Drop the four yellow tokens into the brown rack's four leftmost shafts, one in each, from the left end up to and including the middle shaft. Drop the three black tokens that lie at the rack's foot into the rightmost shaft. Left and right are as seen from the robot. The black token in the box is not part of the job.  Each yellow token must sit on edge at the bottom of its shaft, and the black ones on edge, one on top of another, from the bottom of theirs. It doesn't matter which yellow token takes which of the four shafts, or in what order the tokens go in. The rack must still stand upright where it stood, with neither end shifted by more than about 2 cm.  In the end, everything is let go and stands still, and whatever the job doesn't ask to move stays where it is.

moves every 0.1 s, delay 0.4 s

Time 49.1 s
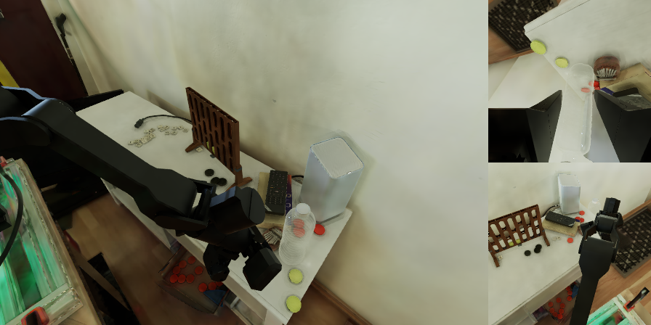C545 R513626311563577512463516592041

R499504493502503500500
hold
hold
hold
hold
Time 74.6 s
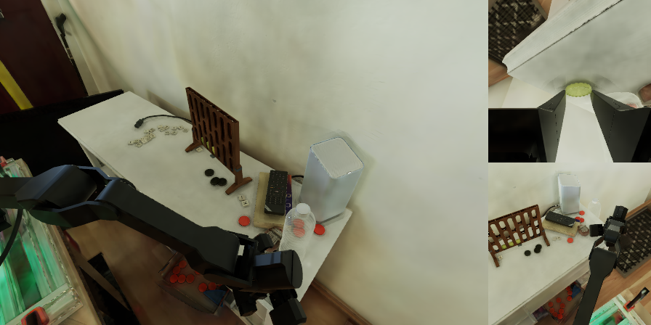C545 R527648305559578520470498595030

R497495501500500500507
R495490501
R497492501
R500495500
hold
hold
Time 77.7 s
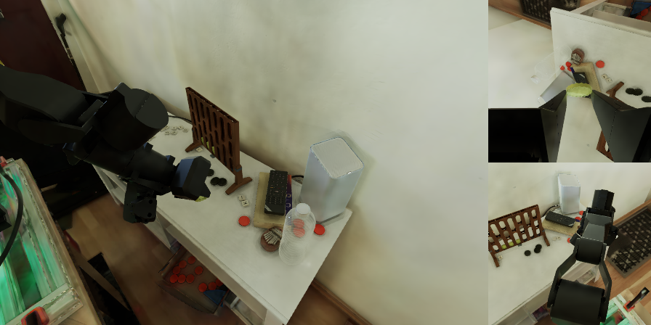C545 R480589325564576514428551547029

hold
hold
R501499501500499500500
R502499505498496500500
R503500511495493499500
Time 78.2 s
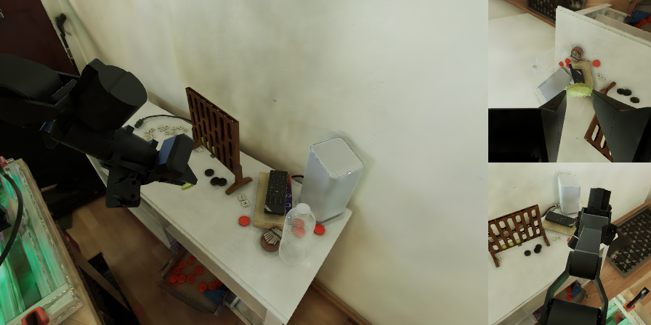C545 R476585326564576514427555540029

R504500516492489497500
R505500521490486496500
R506499527488483495500
R506500531486480495500
R505500535484478494500
R504500539482476493500
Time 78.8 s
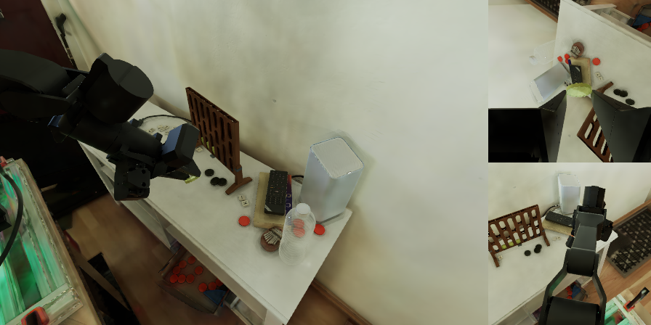C545 R478584331564575516424559527029

R503499544481474492500
R502500546480473491500
R499500549480472490500
R497499551480471489500
R494499553480470488500
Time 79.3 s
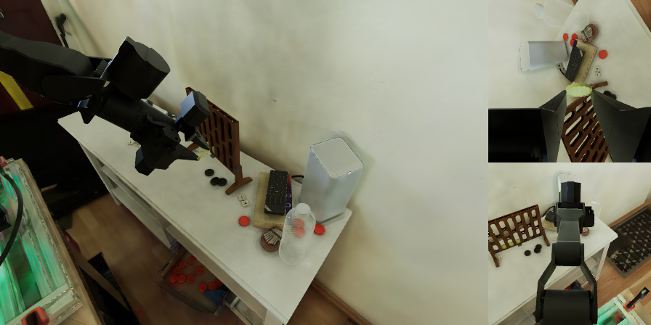C545 R480584349565574520429568482029

R492499553479471487500
R488500554479472487500
R486499553480472487500
R484500551481472487500
R482499549482474486500
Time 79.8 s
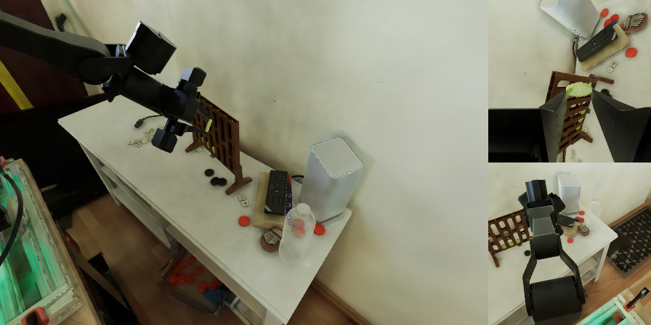C545 R480584374565570529464562430029

R481500547483476486500
R479499544484477487500
R479499539486479488500
R480499536487481488500
R482500532489483489500
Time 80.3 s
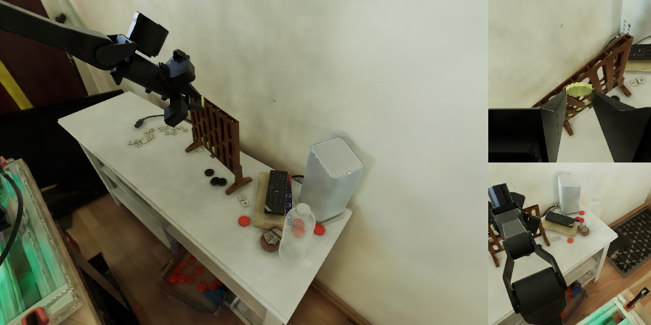C545 R472583400565566537516536408029

R484500526491486491500
R486501520493489493500
R490501514495492495500
R494501508496495497500
R498500504
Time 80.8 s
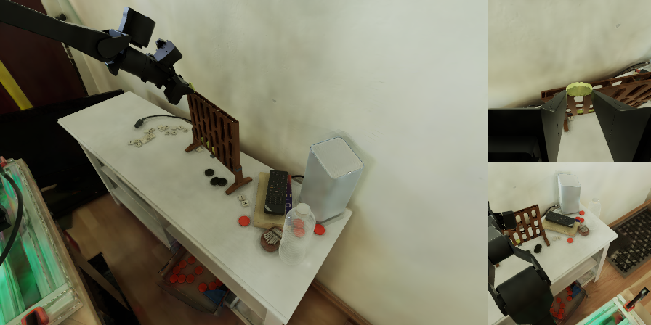C545 R463583419563563545552508415029

hold
hold
hold
hold
hold
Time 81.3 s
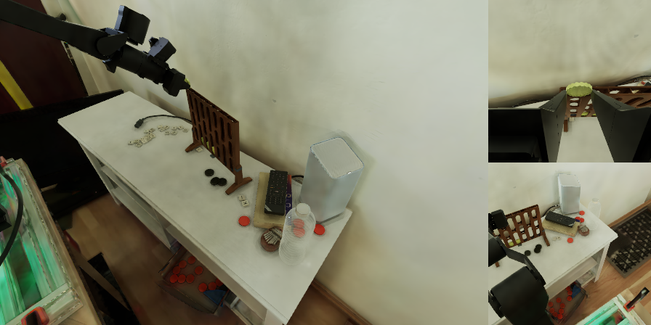C545 R459583424563562547561499420029

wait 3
R501500501
R502501502
R503501503
R502501503
R502502502
R502502503
R503503503
R503502502
R501503501
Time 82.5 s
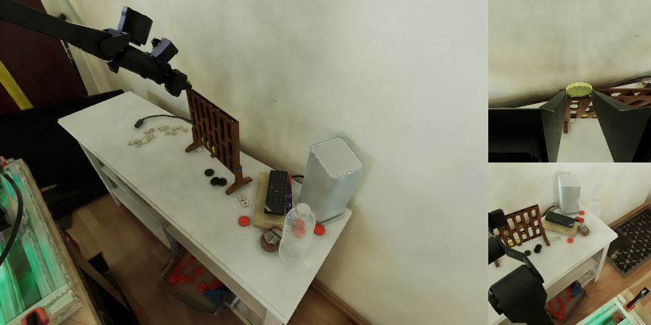C545 R460584425563562547560499420029

R500503501
R500504500
R500505500
R500503500
hold
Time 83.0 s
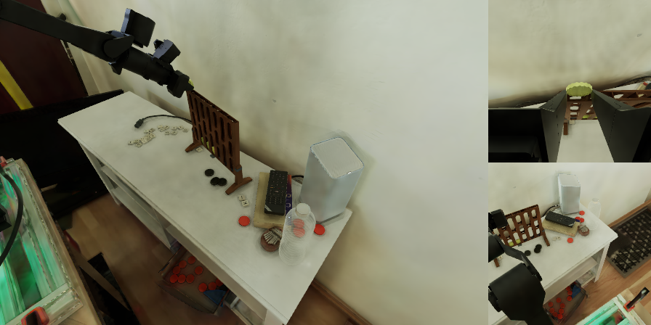C545 R461585426563562547560499420029

hold
hold
R500499500500501500514
R500499500500501500514
R500500500500500500508
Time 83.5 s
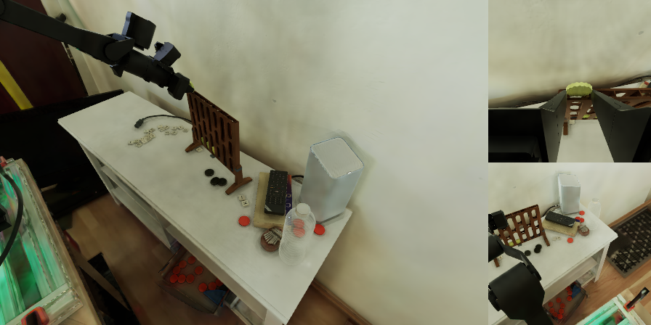C545 R461586426563562547560499420029

hold
hold
hold
hold
R498493497
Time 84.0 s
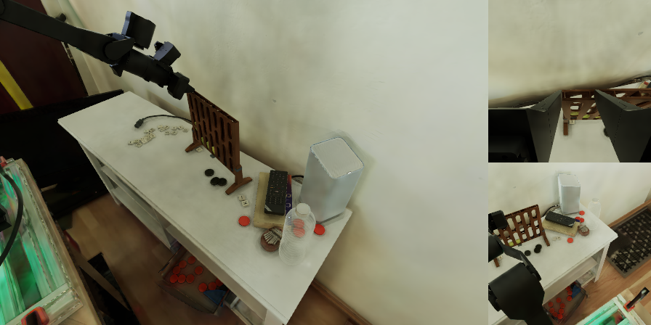C545 R461586426563562547560499420041

R496487493
R492481485497497498500
R489479478493495495500
R484477469489492493500
R481473464487491492500
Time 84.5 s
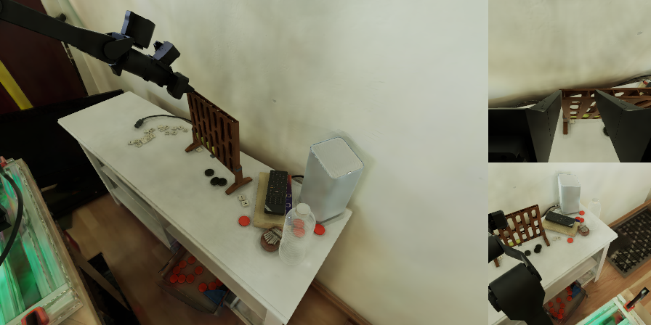C545 R461585425563562546560499420041

R479473462486490491500
R480473461486490491500
R488485477476479484500
R496495492467468477500
R500500500462463473500
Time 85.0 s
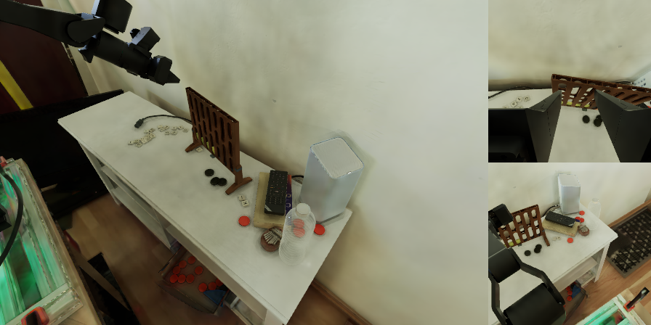C545 R453573412563563545568482429041

R500500500462463473500
R500499500462464473500
R501500500462464473500
R500500500462464473500
R500499500462463473500
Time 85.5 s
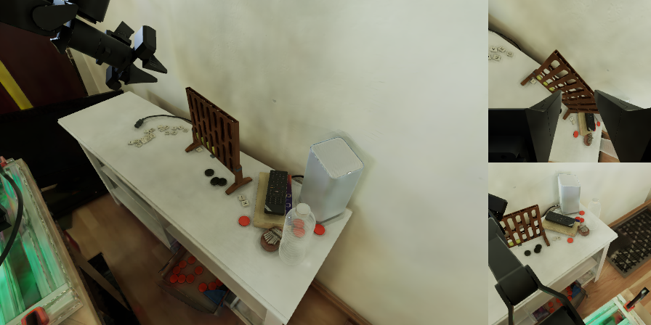C545 R449567404563564543575435486041

R501500499478478484500
R500499500493492495500
hold
hold
hold
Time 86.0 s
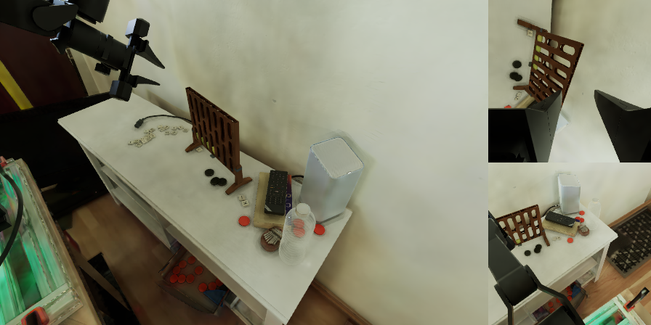C545 R449568404564564543525430567041

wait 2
R502503501499500499500
R508513502495498498500
R513526504491495496500
R519540503486492495500
R523551501483490494500
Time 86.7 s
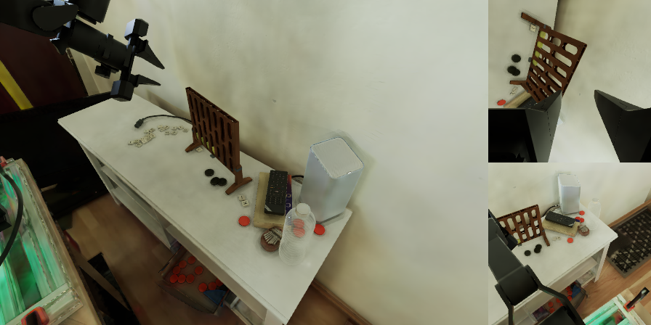C545 R449568404564564543522432570041

R524561499480488494500
R523568496479487494500
R520572491477486494500
R518572487478485494500
R513571483479485495500
